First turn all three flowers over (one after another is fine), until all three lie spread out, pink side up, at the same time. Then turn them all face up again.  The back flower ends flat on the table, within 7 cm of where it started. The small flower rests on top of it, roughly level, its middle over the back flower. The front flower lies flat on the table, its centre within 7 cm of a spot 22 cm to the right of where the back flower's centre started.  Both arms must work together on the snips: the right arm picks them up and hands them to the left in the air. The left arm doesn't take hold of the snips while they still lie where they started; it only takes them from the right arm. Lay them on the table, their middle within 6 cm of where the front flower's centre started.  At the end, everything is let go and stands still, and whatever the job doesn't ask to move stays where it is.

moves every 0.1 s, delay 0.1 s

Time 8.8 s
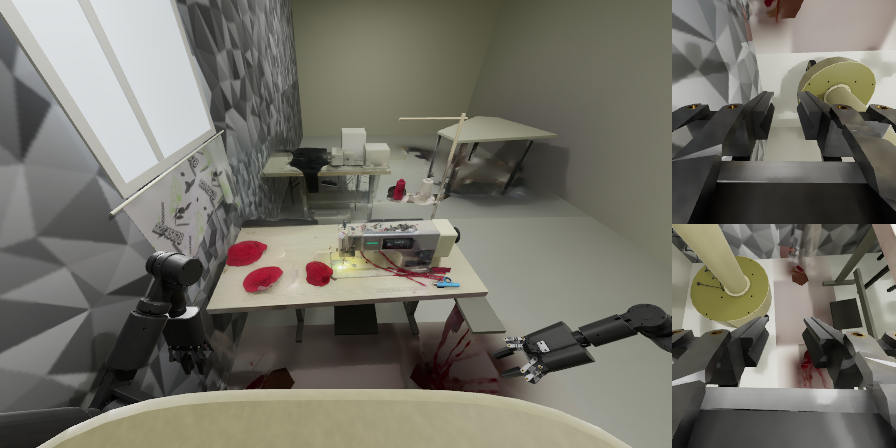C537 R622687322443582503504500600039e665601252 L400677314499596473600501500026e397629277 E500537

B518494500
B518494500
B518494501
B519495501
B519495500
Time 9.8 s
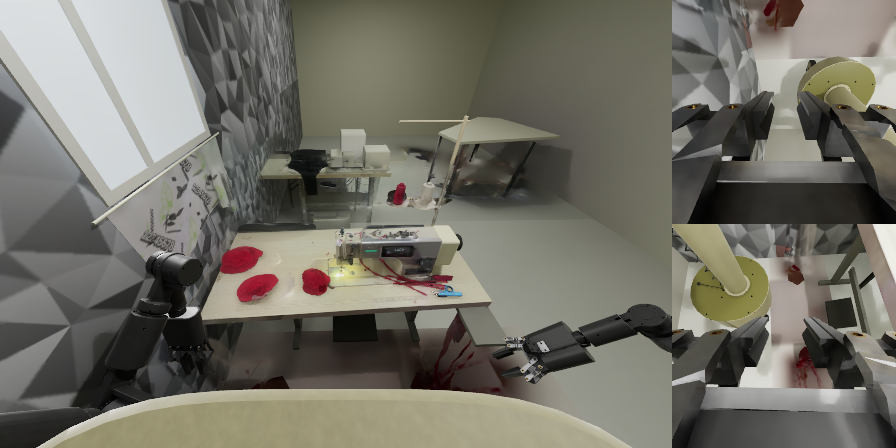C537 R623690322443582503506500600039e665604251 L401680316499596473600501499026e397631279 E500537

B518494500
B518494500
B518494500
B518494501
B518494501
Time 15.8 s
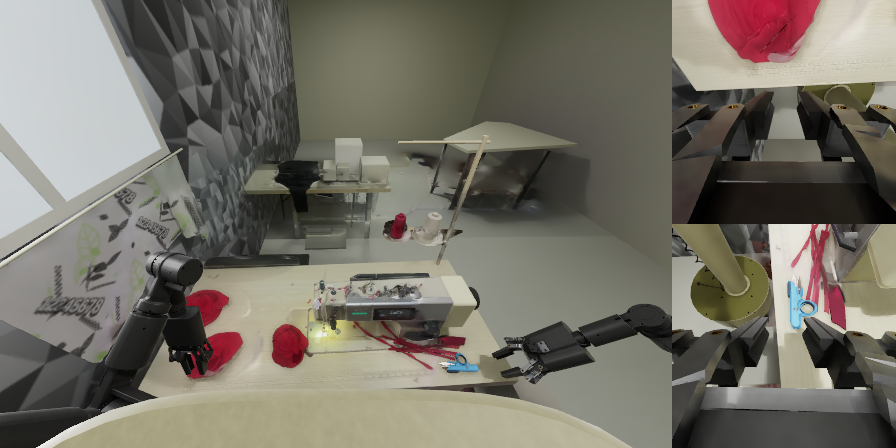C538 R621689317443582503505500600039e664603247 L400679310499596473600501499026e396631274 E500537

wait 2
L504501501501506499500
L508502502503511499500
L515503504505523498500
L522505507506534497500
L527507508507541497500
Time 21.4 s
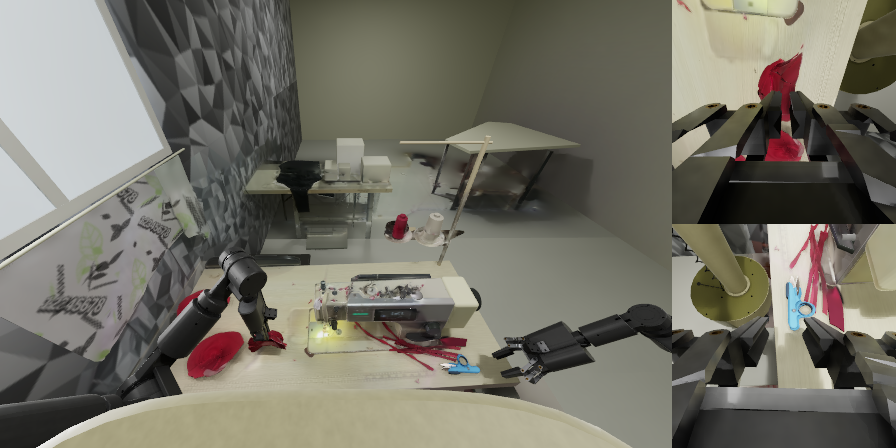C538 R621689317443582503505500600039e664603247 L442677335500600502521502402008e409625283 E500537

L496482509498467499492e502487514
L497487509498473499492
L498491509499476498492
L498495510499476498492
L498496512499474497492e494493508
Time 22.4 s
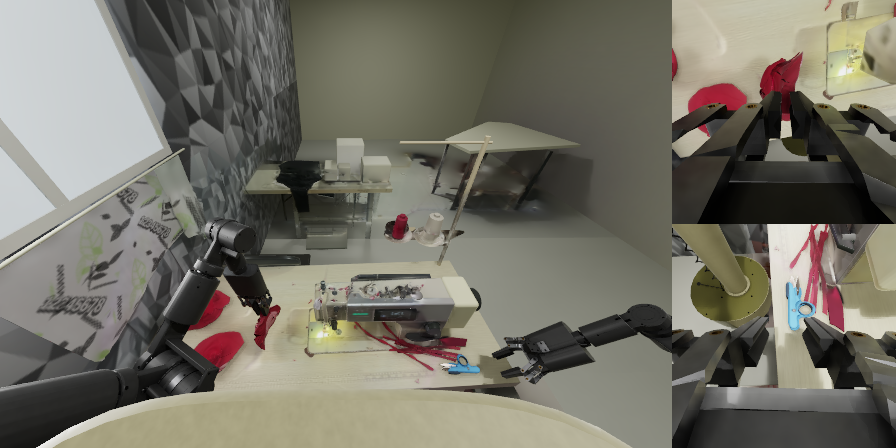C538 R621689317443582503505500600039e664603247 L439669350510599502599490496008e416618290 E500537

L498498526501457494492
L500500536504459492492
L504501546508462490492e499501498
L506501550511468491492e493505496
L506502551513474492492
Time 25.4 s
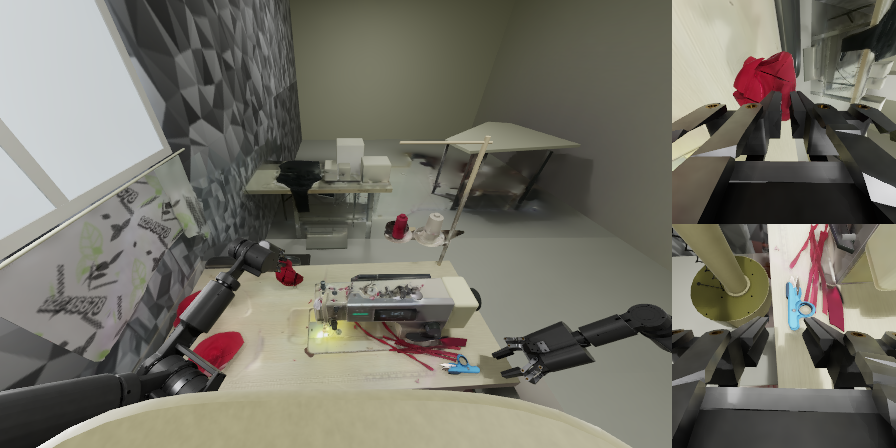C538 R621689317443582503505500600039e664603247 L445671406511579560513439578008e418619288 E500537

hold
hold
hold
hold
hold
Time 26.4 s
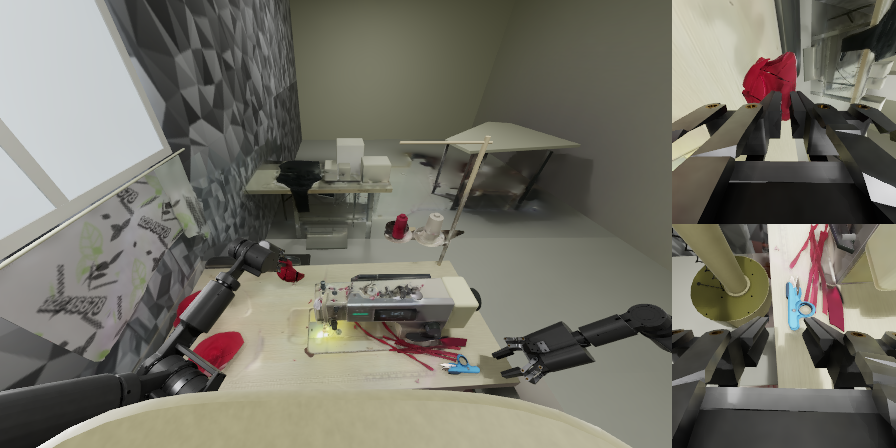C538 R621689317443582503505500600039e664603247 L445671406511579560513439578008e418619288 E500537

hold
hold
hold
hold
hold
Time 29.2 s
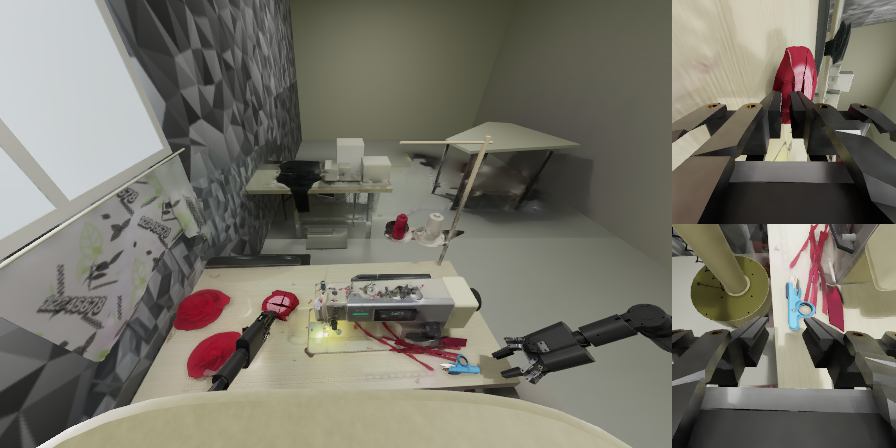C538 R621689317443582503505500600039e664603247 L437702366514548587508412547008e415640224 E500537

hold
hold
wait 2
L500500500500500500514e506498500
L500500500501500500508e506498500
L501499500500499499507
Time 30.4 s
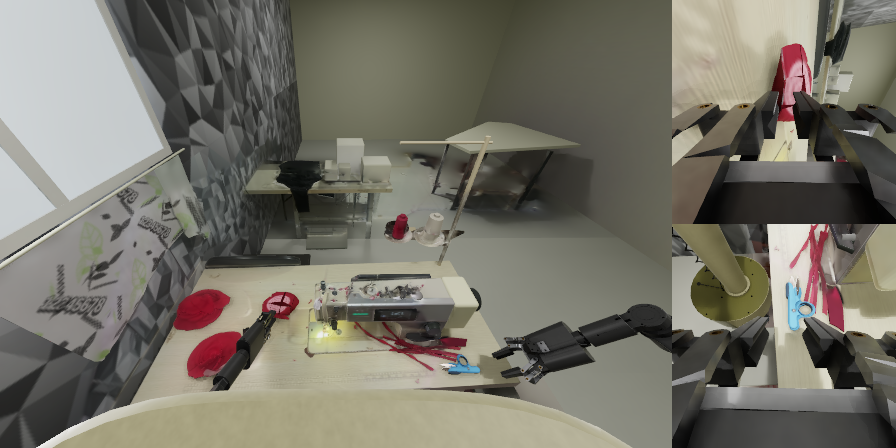C538 R621689317443582503505500600039e664603247 L437702366514547587508412547016e416640223 E500537

L498486485
L497480485
L497473487499502502500
L498468490498503503500
L498479493497506505500
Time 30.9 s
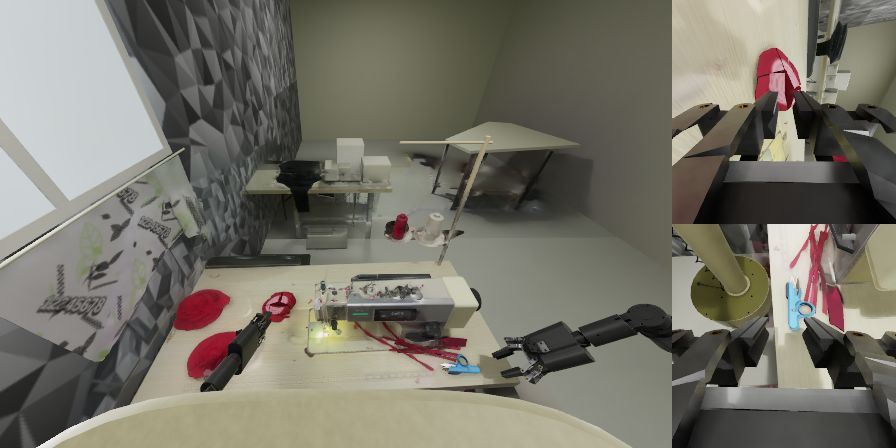C538 R621689317443582503505500600039e664603247 L436691359515548586510412547016e403640218 E500537

L496490495496509507500e447499520
L492498492492514513505e429494537
L490500491489519517505
L486502488485525523505
L484502486483530527500
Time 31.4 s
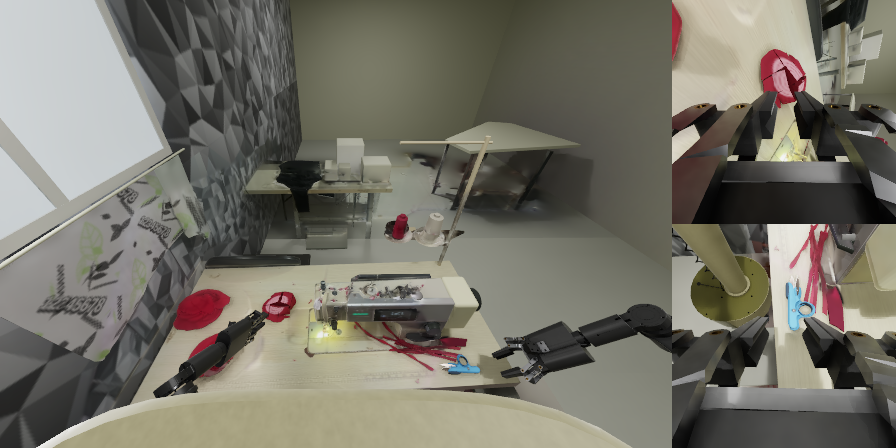C538 R621689317443582503505500600039e664603247 L433689354523565572543426552019e372636235 E500537

L481501486483531528500
L482500486483531528500
L481499486482531528500
L481498487482530528500e524478557
L483498489484529527505e538492543
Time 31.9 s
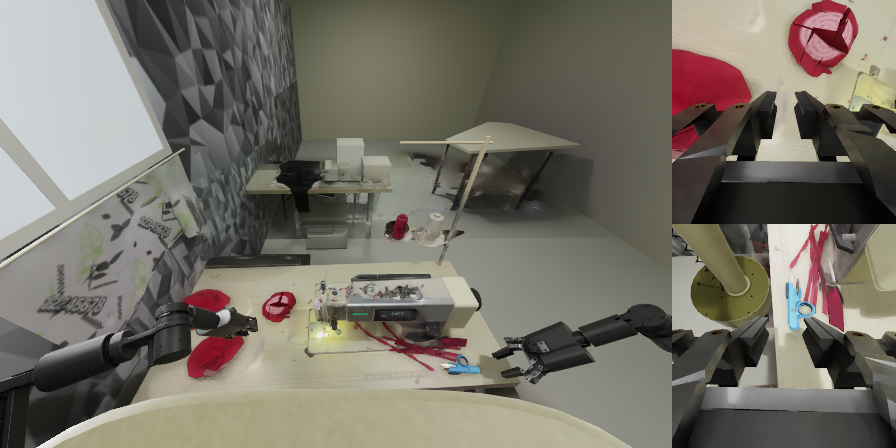C538 R621689317443582503505500600039e664603247 L423690345512594533595480523020e355614276 E500537

L488498487484528526505
L487499490488522521500
L490498493490517516500e532501516
L490506493493513512500e527513501
L489515490494510510500
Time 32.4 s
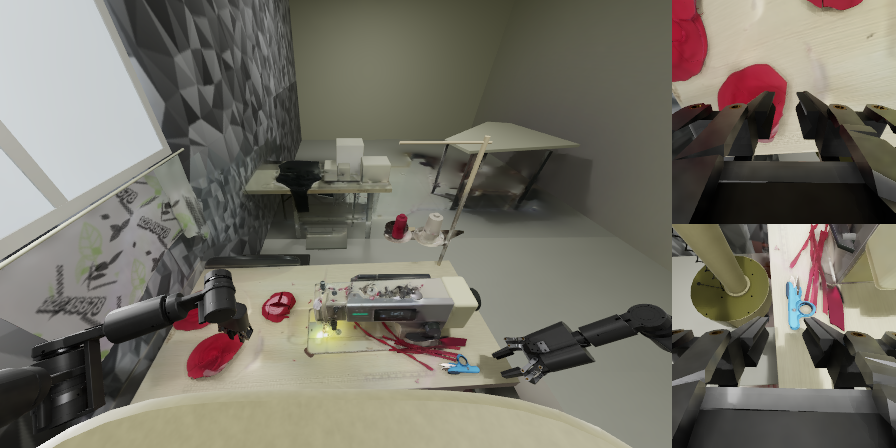C538 R621689317443582503505500600039e664603247 L417691339483598509596519478024e372611292 E500537

L491516491497505506500
L493514494e504517484
L495508498e504515486
L497501499
hold
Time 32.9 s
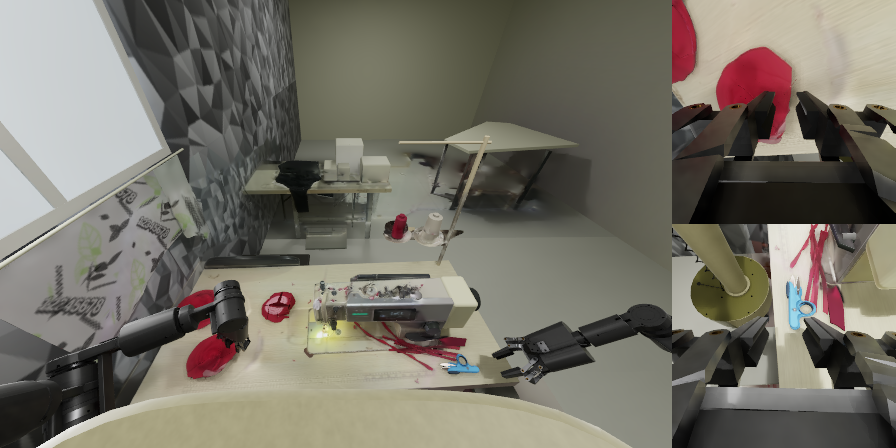C538 R621689317443582503505500600039e664603247 L412698335476597506592525471024e377617289 E500537

hold
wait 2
L499506501
L500513501
L499518501e510516486
L499520501e512519482
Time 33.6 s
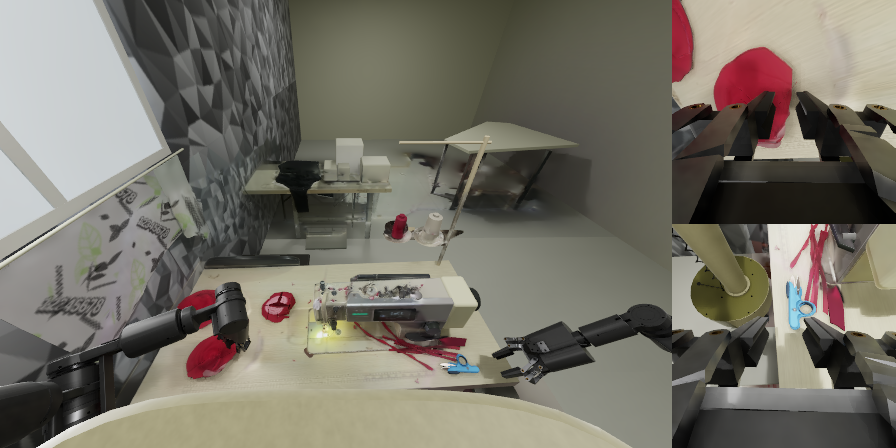C538 R621689317443582503505500600039e664603247 L412701336476597507592525471024e377618288 E500537

L499518499
L499512500
L498509501e506509490
L498508501e508511488
L499504499
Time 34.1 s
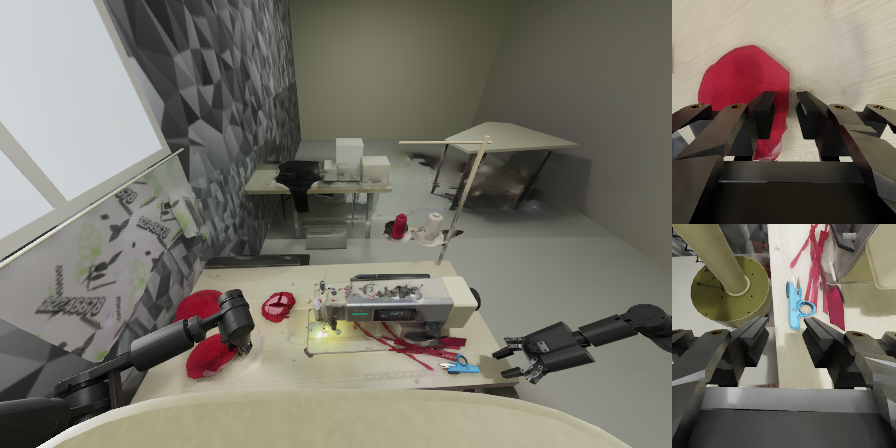C538 R621689317443582503505500600039e664603247 L411708336476597507592525471024e381624282 E500537

hold
L500500500500500499476
L500500500500500499476
L500500500500500500486
L500500500500500500492
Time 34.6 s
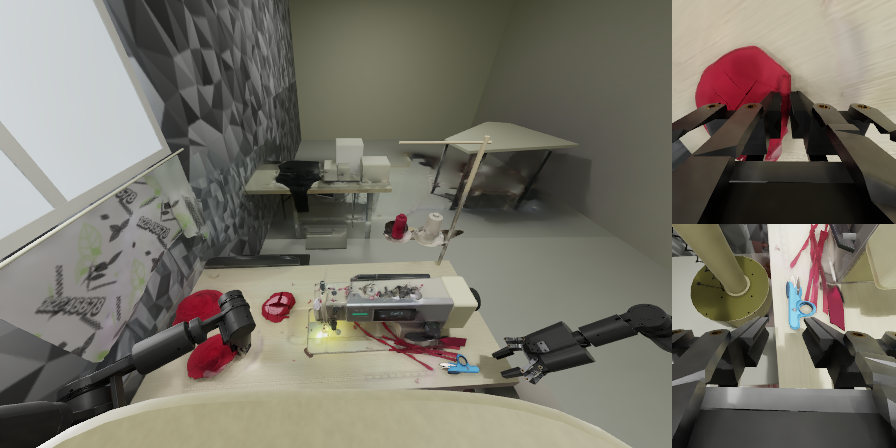C538 R621689317443582503505500600039e664603247 L412709336477597507593524471008e383626281 E500537

L500499500500500500492
L500499500500500500492
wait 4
L499493498499502499509
L499486497499504497500
L498473494497507494500
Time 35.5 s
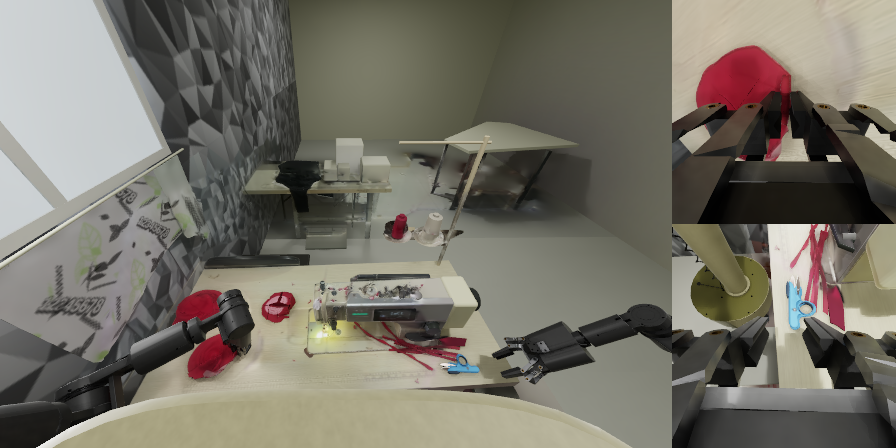C538 R621689317443582503505500600039e664603247 L413707336479597507592523469008e381625281 E500537

L497461491496510491500e478493497
L497455489495513490500e477491498
L499455486494514490500
L506458480493519492500
L511462475492523494500
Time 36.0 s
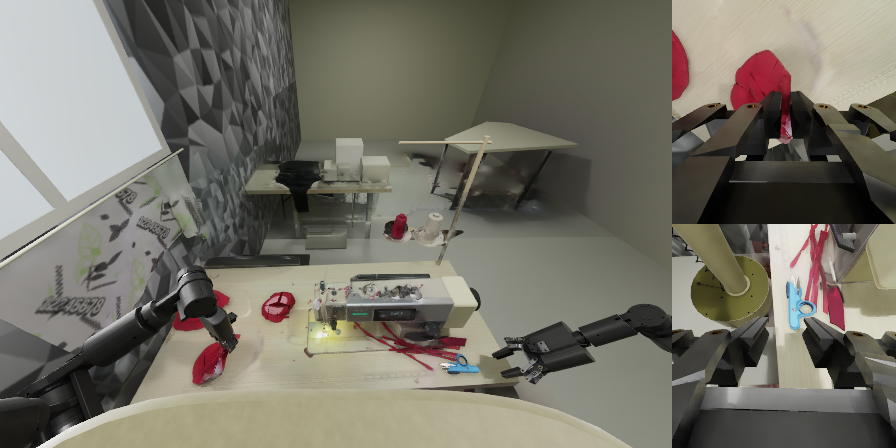C538 R621689317443582503505500600039e664603247 L412687329495600500584504446009e371621281 E500537

L516468471492526497500
L521473467492528499500
L524477466492529499500
L525478465491531499500
L523483464491531499500
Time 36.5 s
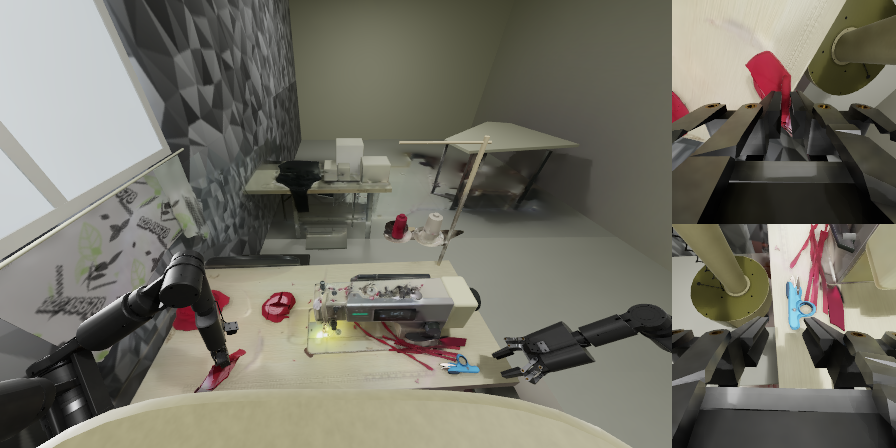C538 R621689317443582503505500600039e664603247 L421671312496599486546489412009e373615288 E500537

L524486462491533498500
L522493461491533496500e527507503
L520499462491531495500e526511497
L515501471493523497500
L509500482495514498500
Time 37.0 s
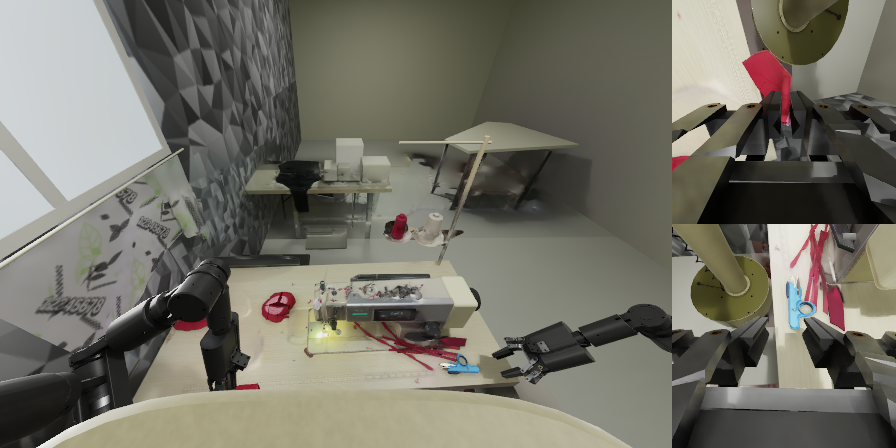C538 R621689317443582503505500600039e664603247 L433667293489596474489473404009e385617292 E500537

L504500492497506499500
L501500498
hold
hold
hold
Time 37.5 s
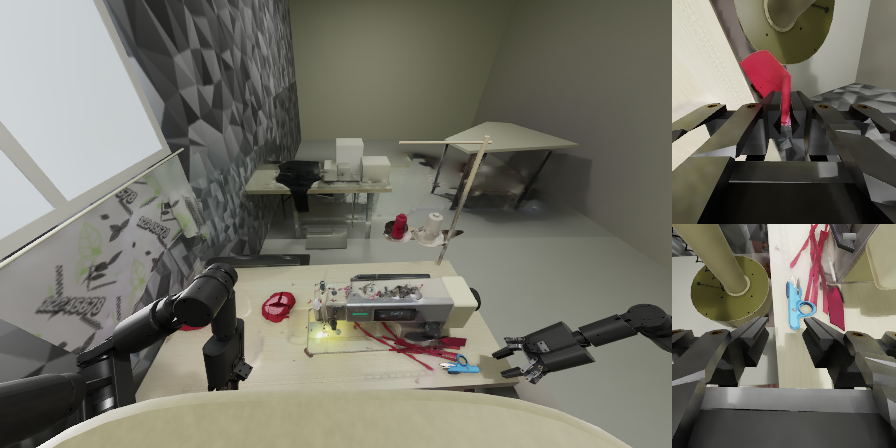C538 R621689317443582503505500600039e664603247 L434667290488595471481469407009e387617292 E500537

hold
hold
hold
hold
hold
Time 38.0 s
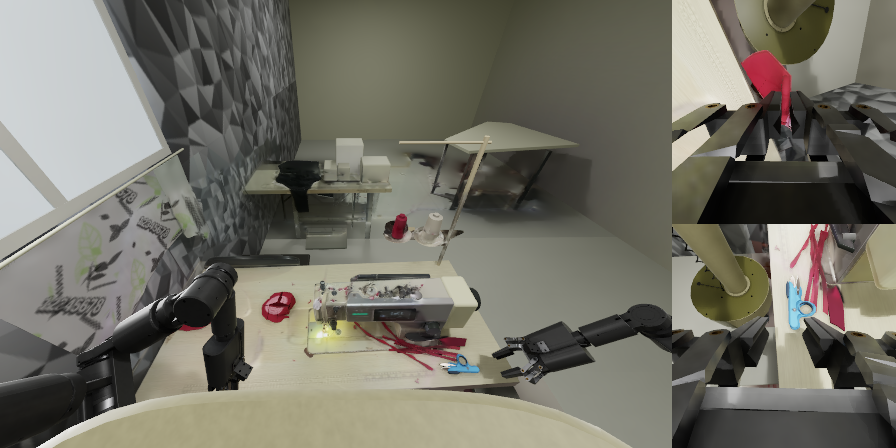C538 R621689317443582503505500600039e664603247 L434667290488595471481469407009e387617292 E500537

hold
hold
hold
hold
hold
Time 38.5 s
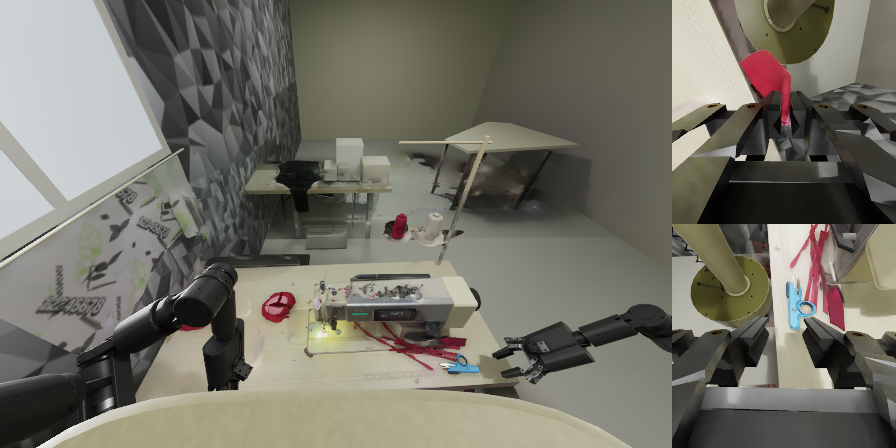C538 R621689317443582503505500600039e664603247 L434667290488595471481469407009e387617292 E500537

hold
hold
hold
hold
hold
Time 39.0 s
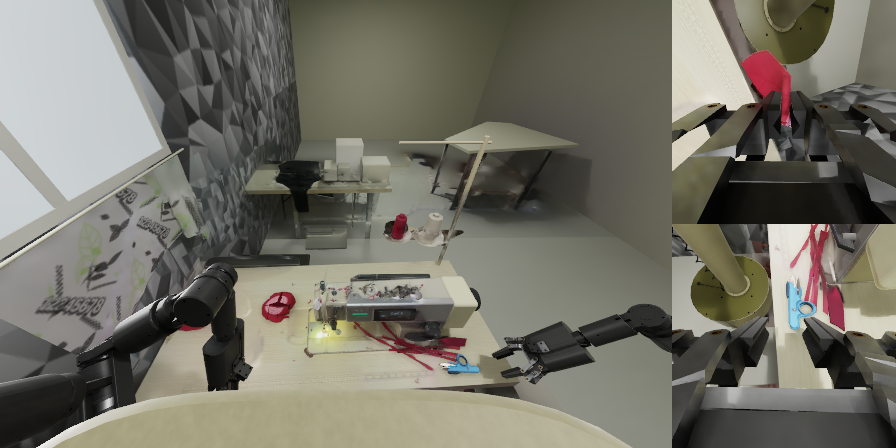C538 R621689317443582503505500600039e664603247 L434667290488595471481469407009e387617292 E500537

hold
hold
hold
hold
hold
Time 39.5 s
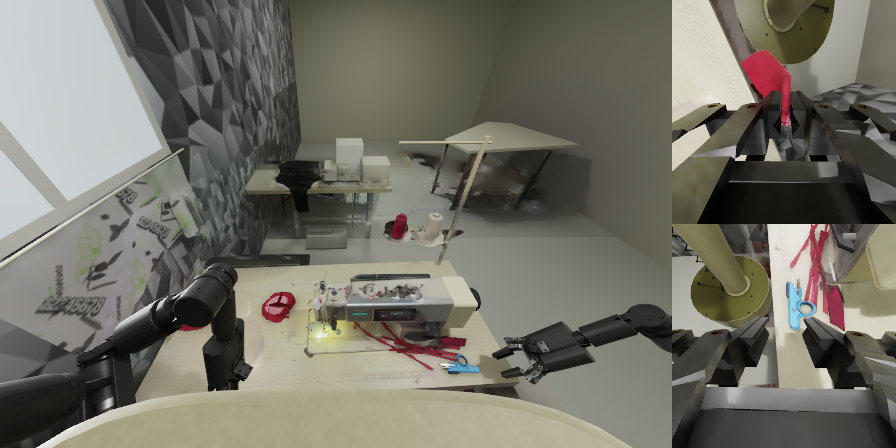C538 R621689317443582503505500600039e664603247 L434667290488595471481469407009e387617292 E500537

hold
hold
hold
hold
hold
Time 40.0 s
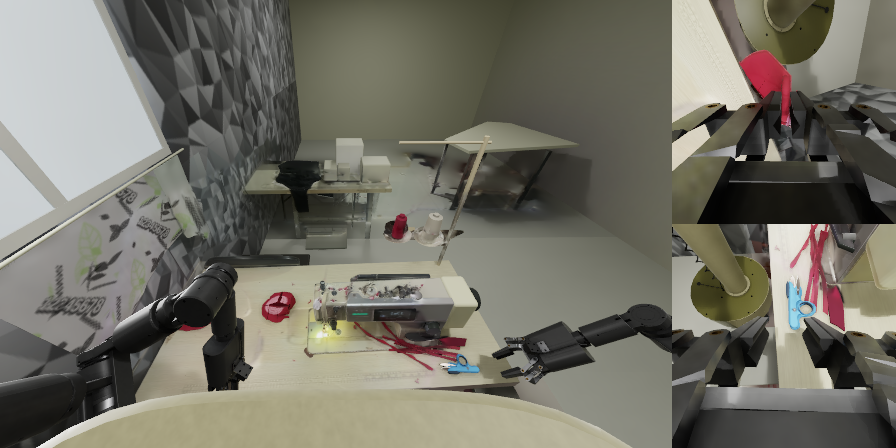C538 R621689317443582503505500600039e664603247 L434667290488595471481469407009e387617292 E500537

hold
hold
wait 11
L500506501501500499500
L500514502
L500519508502500499500
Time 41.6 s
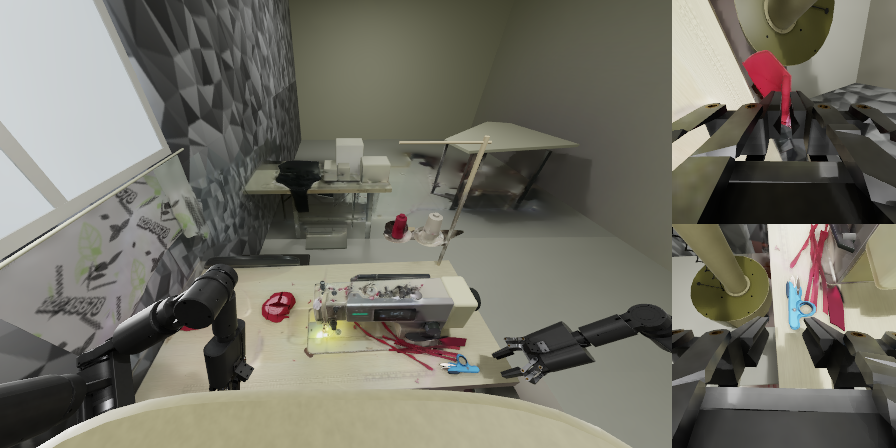C538 R621689317443582503505500600039e664603247 L435669290489595472479470407009e387618291 E500537

L501521513503500498500e502513486
L501514528503500498500e507507493
L501506539
L501501546501499499500
L502499549
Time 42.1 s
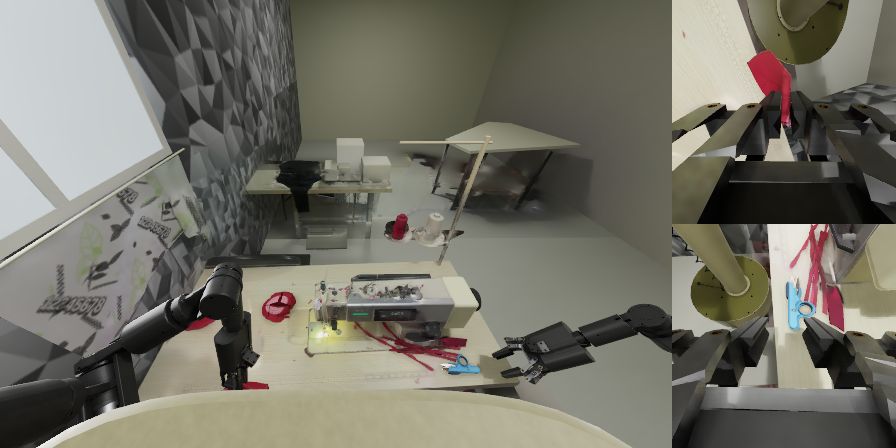C538 R621689317443582503505500600039e664603247 L434677303491596475478473406009e387618291 E500537

L502501549502499498500e512485515
L502503549502499498500e513486514
L502512546502497499500
L502519544504496498500
L501526540505496498500
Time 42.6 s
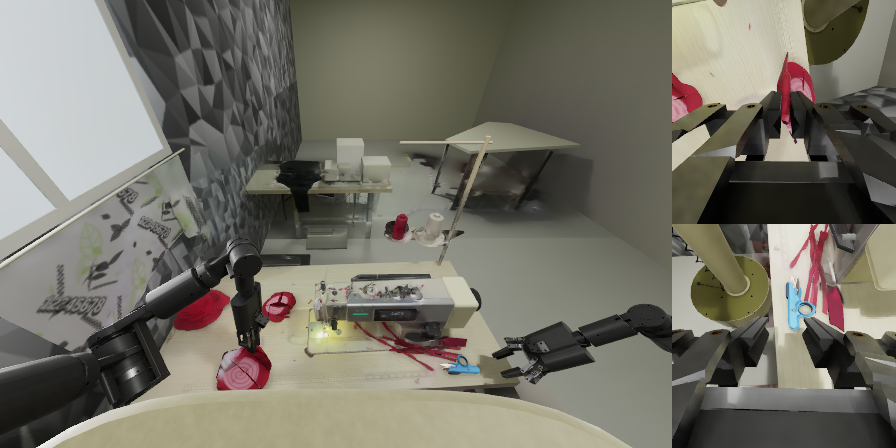C538 R621689317443582503505500600039e664603247 L436681328495597478480477405009e392610298 E500537

L501529538505496498500
L501530535507496498500
L501530533510496497500
L501523523508497497500
L500515514505498498500
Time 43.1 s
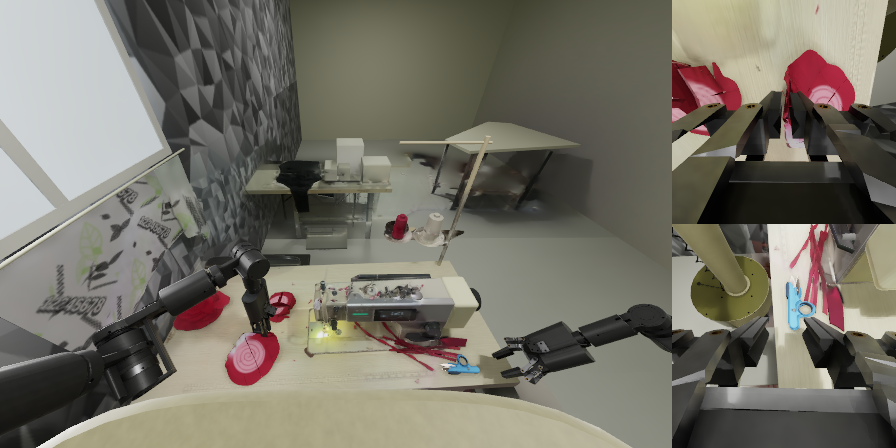C538 R621689317443582503505500600039e664603247 L437696347502600490485491402009e394610299 E500537

L499507505
L499501502
hold
hold
hold
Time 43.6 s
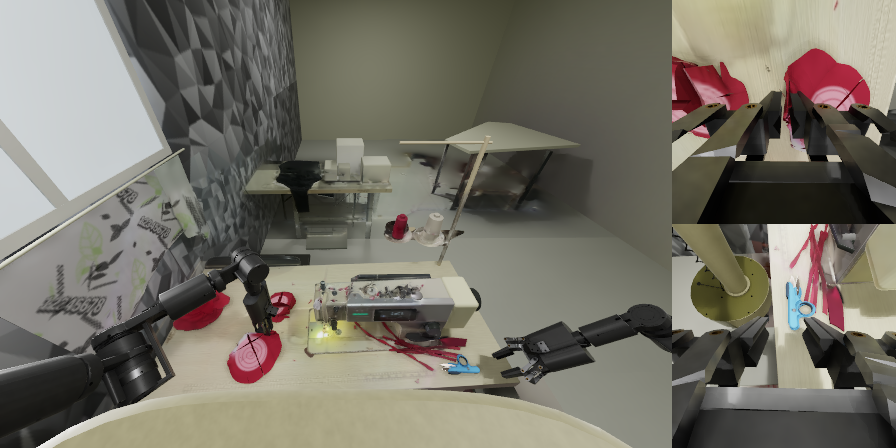C538 R621689317443582503505500600039e664603247 L438699349503600494486494401009e394611298 E500537

L500500500500500500514
L500500500500500500508
L500500500500500500505
hold
hold
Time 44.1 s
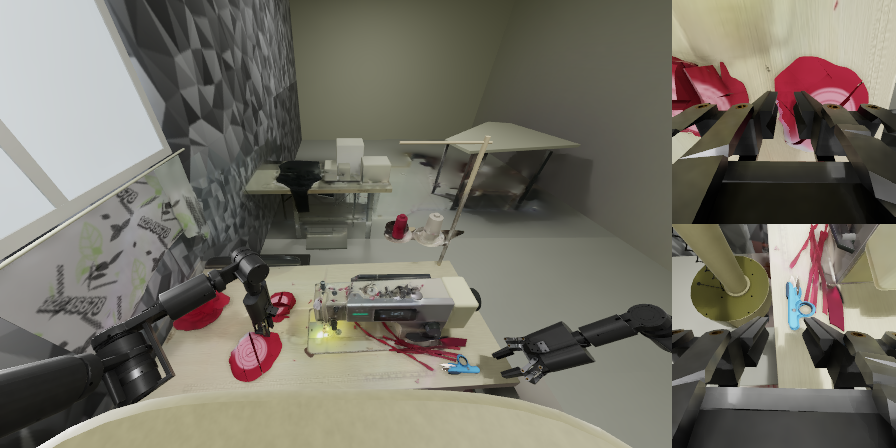C538 R621689317443582503505500600039e664603247 L438699349503600494486494401018e394611298 E500537

hold
L500493501
L500486502
L491486503502497500500
L482489503503494501500
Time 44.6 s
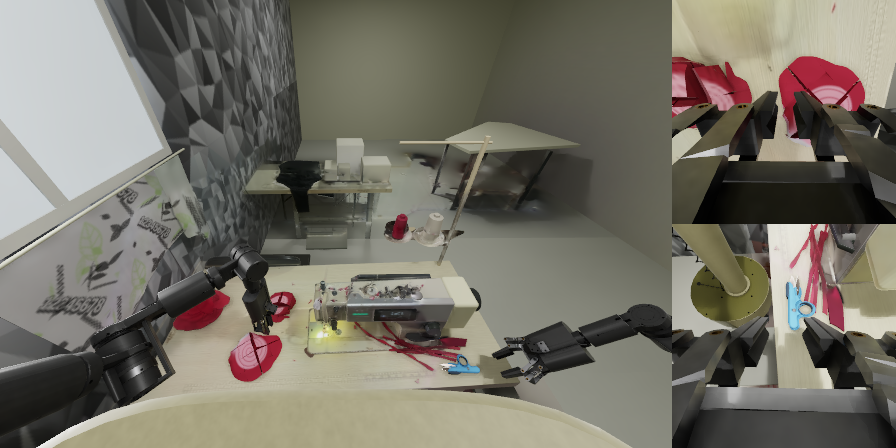C538 R621689317443582503505500600039e664603246 L437695350503600495487495401018e392611298 E500537

L463494503504489502500
L450496504506485502500
L440497504508482503504
L433497505509480504500
L431497504508480504506
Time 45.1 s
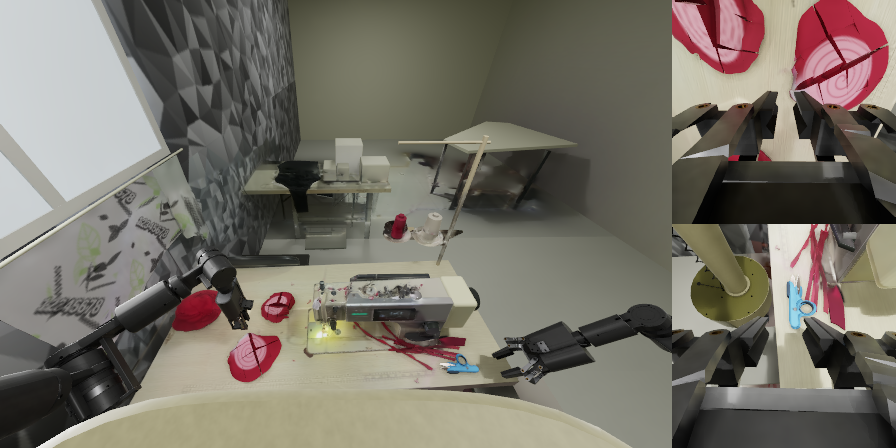C538 R621689317443582503505500600039e664603247 L414692353499600506513506401019e376615290 E500537

L432497504508480503500
L434498505508481503500
L436499504508482503500
L452506503506487502500
L466513502503492502500
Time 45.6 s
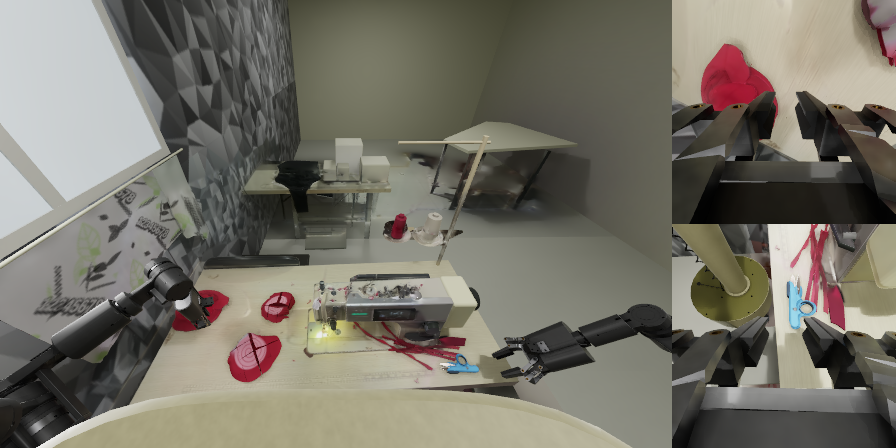C538 R621689317443582503505500600039e664603247 L379691355489598519546522414022e359617277 E500537

L480515501501496501500
L489514500
L495508500
L499502500
hold
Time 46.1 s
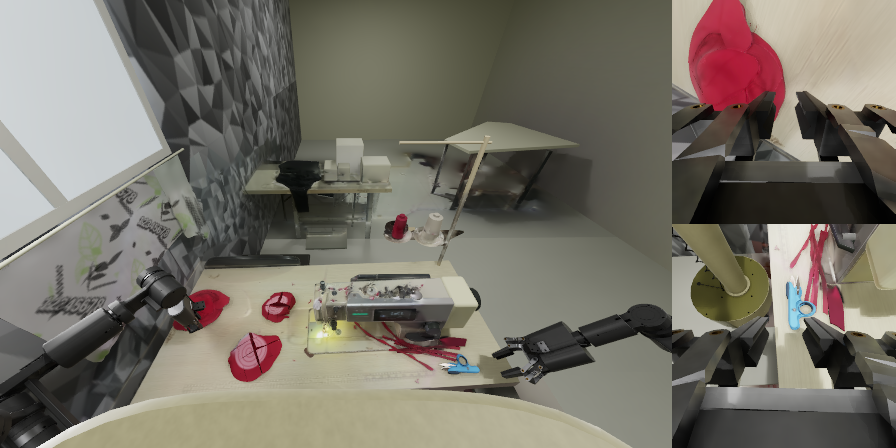C538 R621689317443582503505500600039e664603247 L372698356488597520550523417022e357618273 E500537

hold
L498506502500502500500
L497513504500503500500
L497518505500503500500
L497521506500504500500
L497516505
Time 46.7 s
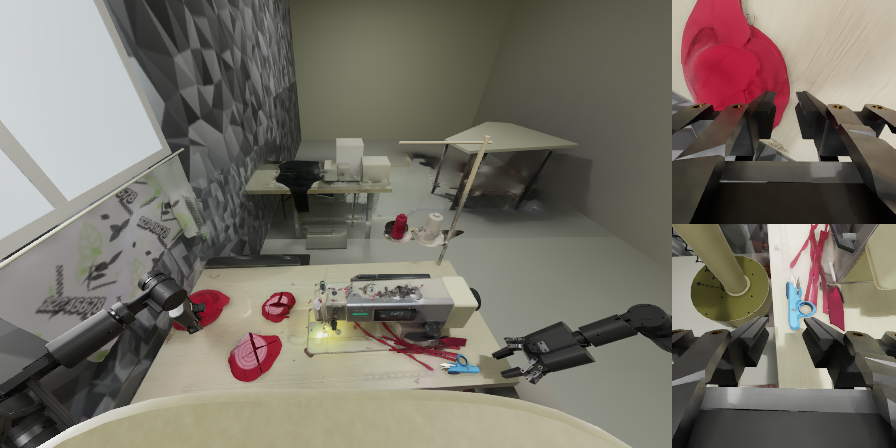C538 R621689317443582503505500600039e664603247 L369703358488597521546524414022e357618273 E500537

L499511503
L500509502
L499508502
L499504501
hold
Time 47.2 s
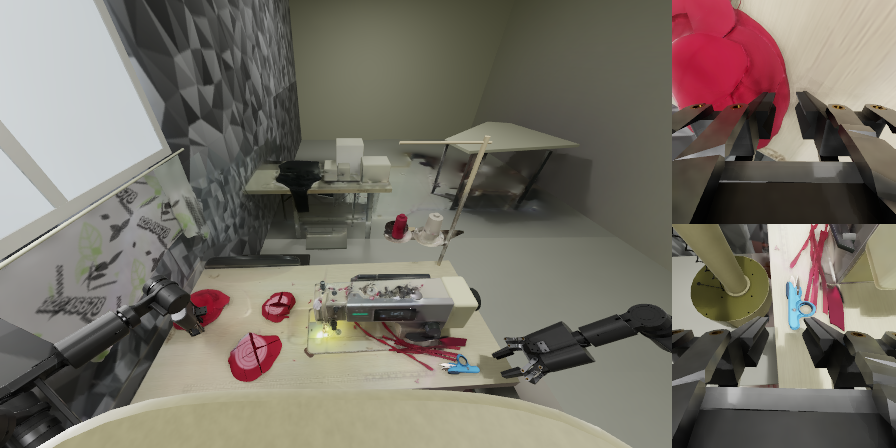C538 R621689317443582503505500600039e664603247 L368709359488597520545524414023e358618274 E500537

L500500501501500500476
L500500501501500500476
L498499500500499500486
L499498500500499500492
L500499500500500500492
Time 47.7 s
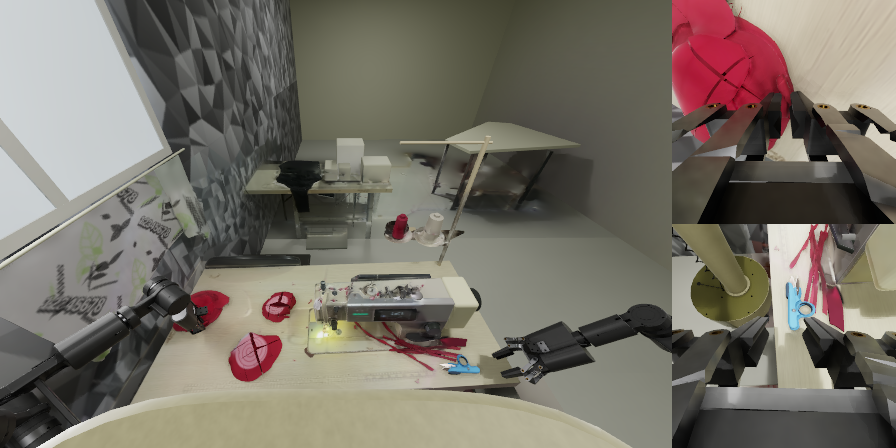C538 R621689317443582503505500600039e664603247 L369709359488597521545524414008e358618274 E500537

L500500500500500500492
hold
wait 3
L500492496498501499509
L500485493497502498500
L500471487494503497500
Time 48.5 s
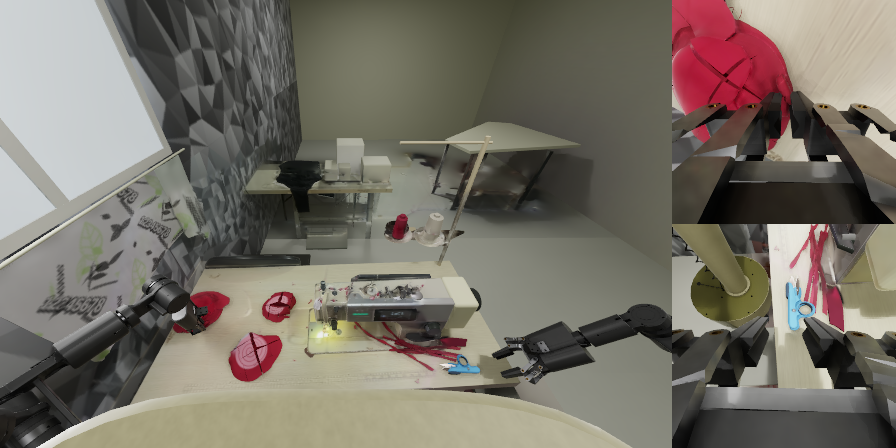C538 R621689317443582503505500600039e664603247 L370707358490598519544522413008e357617274 E500537

L500459481490504496500
L499454478490504495500
L499454476490505495500
L498458471491507496500
L499460467493508496500
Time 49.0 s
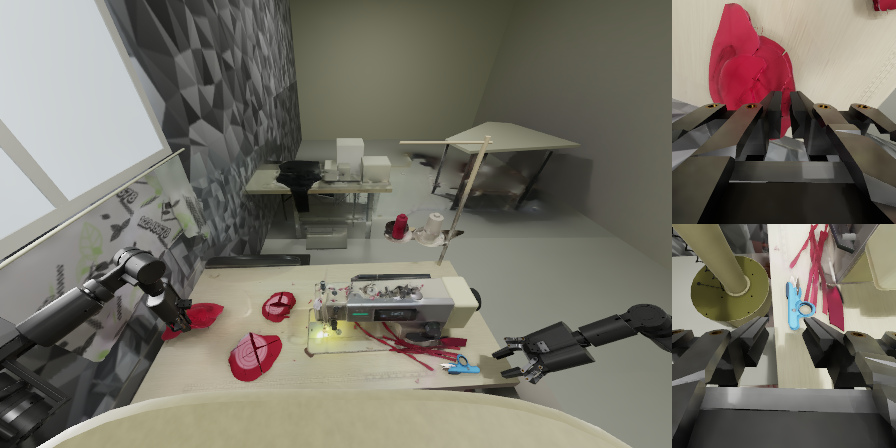C538 R621689317443582503505500600039e664603247 L370686346499600503537503407009e350608277 E500537

L498466462494509497500
L498470459495509498500
L498472456495510498500
L498473455495510497500
L498476455495510497500
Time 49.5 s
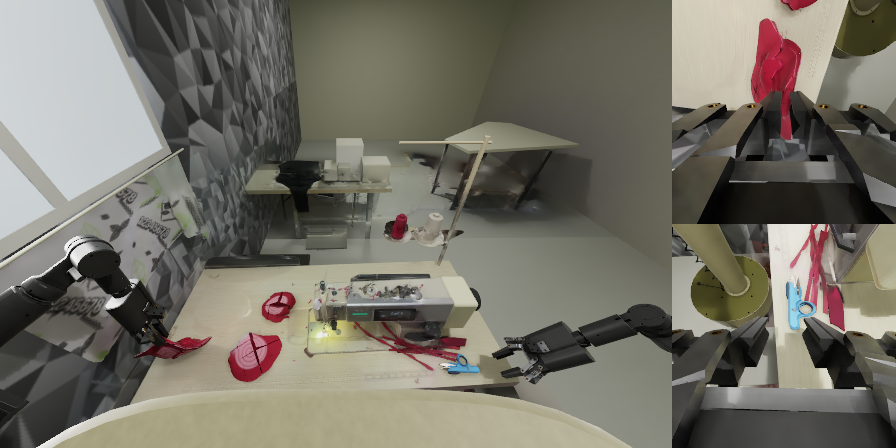C538 R621689317443582503505500600039e664603247 L369668325504600493520492402009e340602270 E500537

L497478453494511497500
L497484451492511496500
L498488448490511495500
L498495448487511494500
L498500451487511494500
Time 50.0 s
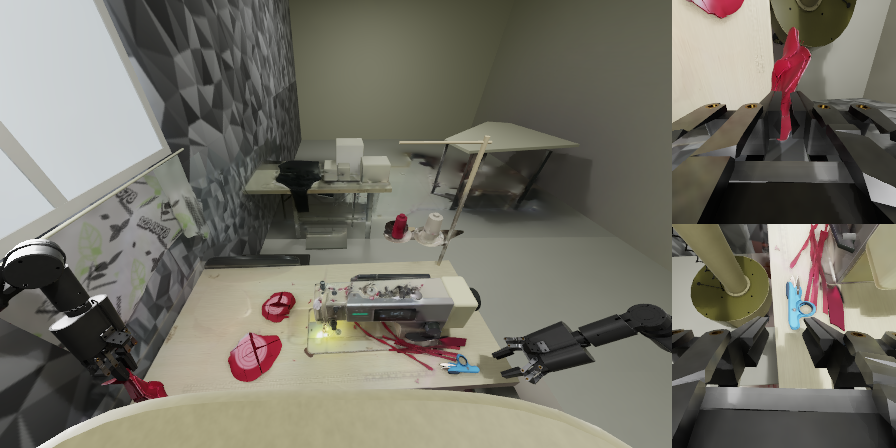C538 R621689317443582503505500600039e664603247 L368659299509597476498477403009e332597260 E500537

L498501463490508496500
L499501475493505498500
L500500488497503499500
L500499497
hold
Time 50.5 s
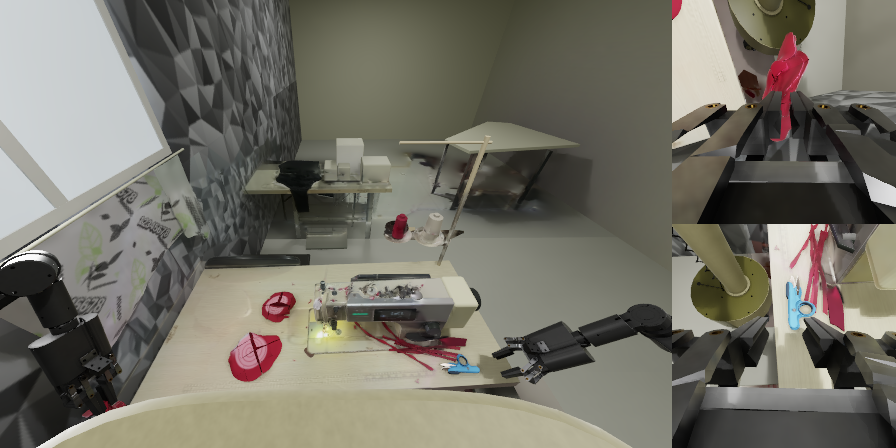C538 R621689317443582503505500600039e664603247 L367660285511592463486464408009e330596256 E500537

hold
hold
hold
hold
hold
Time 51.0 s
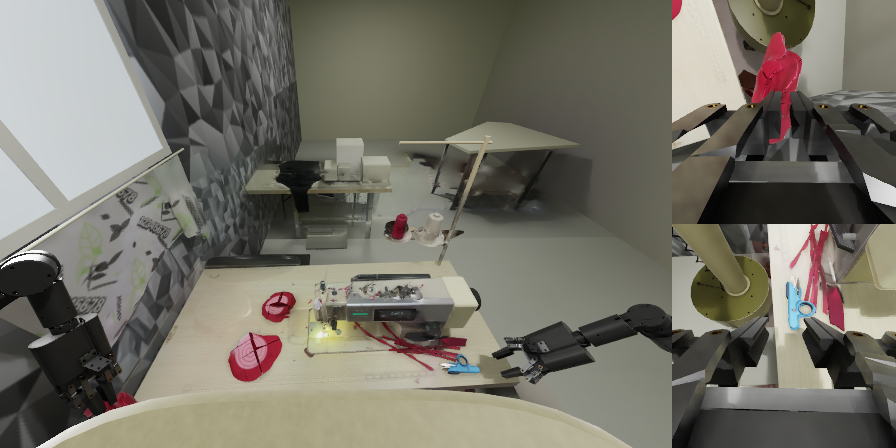C538 R621689317443582503505500600039e664603247 L367660285511592463486464408009e330596256 E500537

hold
hold
hold
hold
hold
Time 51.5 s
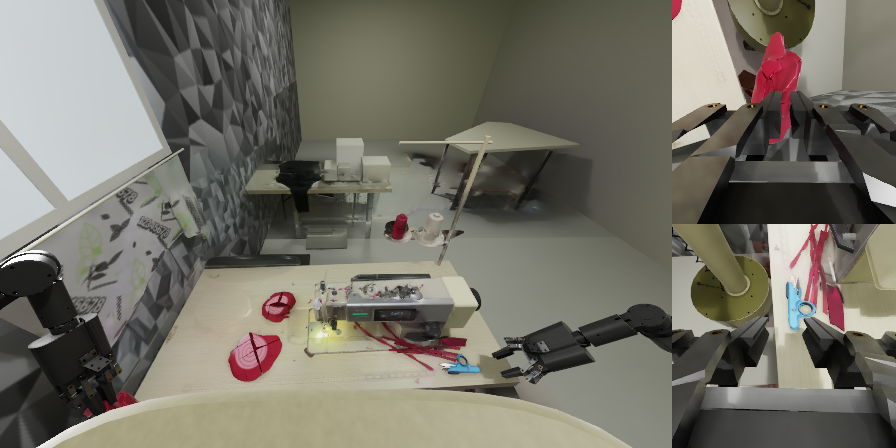C538 R621689317443582503505500600039e664603247 L367660285511592463486464408009e330596256 E500537

hold
hold
hold
hold
hold
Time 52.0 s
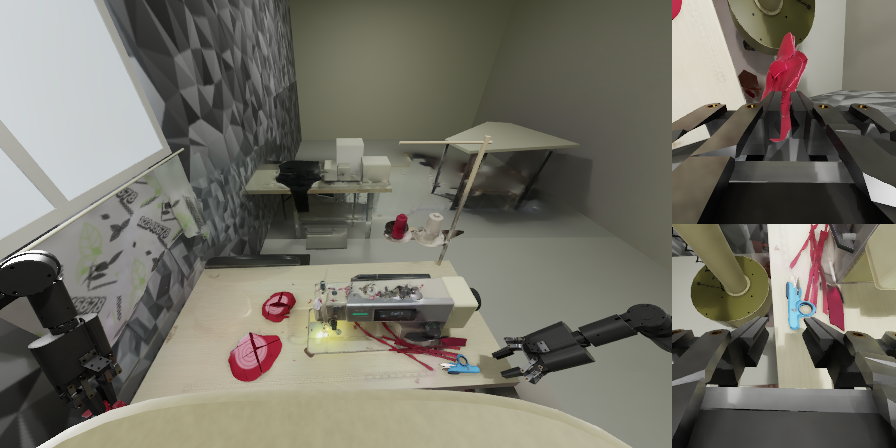C538 R621689317443582503505500600039e664603247 L367660285511592463486464408009e330596256 E500537

hold
hold
hold
hold
hold
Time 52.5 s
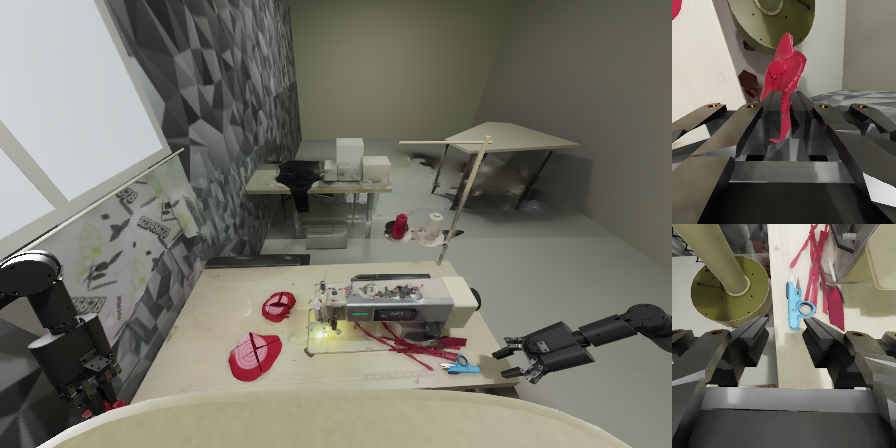C538 R621689317443582503505500600039e664603247 L367660285511592463486464408009e330596256 E500537

hold
hold
hold
hold
hold
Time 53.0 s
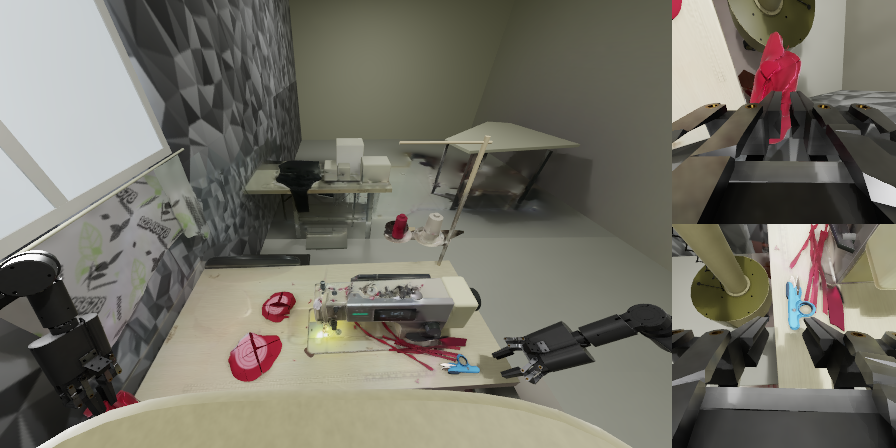C538 R621689317443582503505500600039e664603247 L367660285511592463486464408009e330596256 E500537

hold
hold
hold
hold
hold
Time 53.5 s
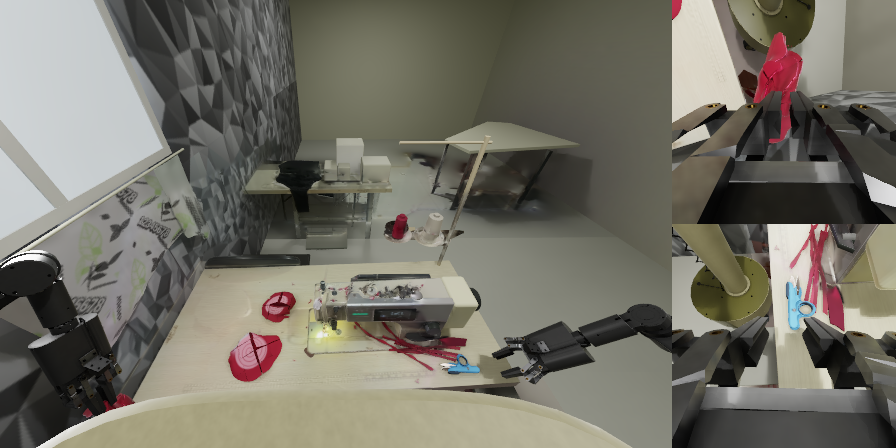C538 R621689317443582503505500600039e664603247 L367660285511592463486464408009e330597256 E500537

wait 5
L500507501501499501500
L500515502502499501500
L500519508504500502500
L500522514505500504500
L501514528504500504500
L501506541504500504500
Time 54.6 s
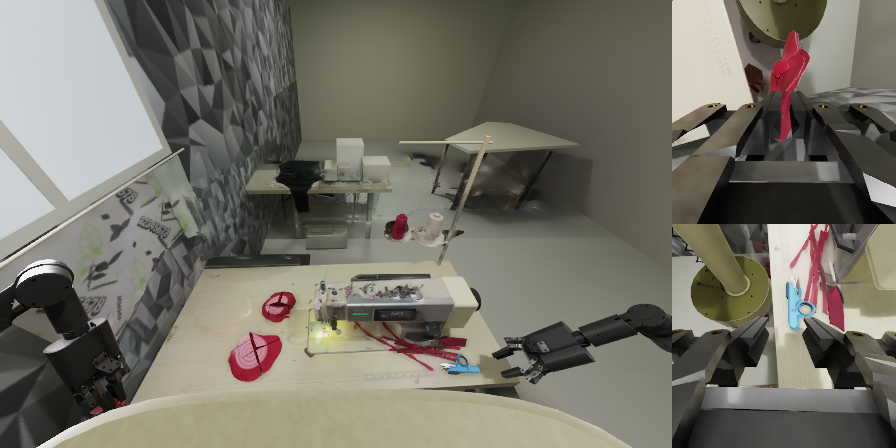C538 R621689317443582503505500600039e664603247 L366668290506594467488468406009e333600257 E500537

L500502547504500504500
L502500550503500504500
L502500551503500504500
L501501552504500504500
L501510549504500503500
